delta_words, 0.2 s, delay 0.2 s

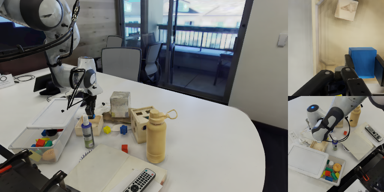R -308 547 867, -7 100 3, -2 -3 100, 30. Camera 648, 0 44 90, 100 1 0

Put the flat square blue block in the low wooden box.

R right 1 down 6 away 5 tipnear 1 tipleft 1 close 30
